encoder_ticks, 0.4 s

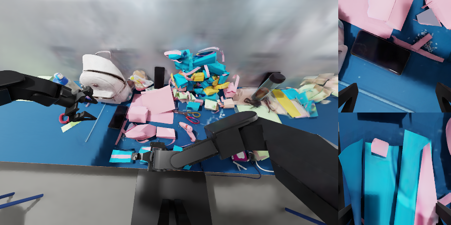R joints -41 7 113 -100 -28 -23 65, 298 98 33, 20 28 -94, 98 -3 20, 76. L joints 64 -72 -90 85 50 -51 -25, 475 376 177, 12 -40 -91, -96 -29 0, 90. Torso joints 38. Base. Camera 218 26 602, 50 0 -87, 1 -100 0
1586,2132,3333,906,1735,1783,2792,76,2778,1229,1029,3019,2615,1470,1768,90,38,0,0,2048

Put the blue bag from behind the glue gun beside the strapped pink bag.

1586,2132,3333,907,1735,1786,2794,92,2778,1229,1029,3019,2615,1470,1768,92,38,0,0,2048
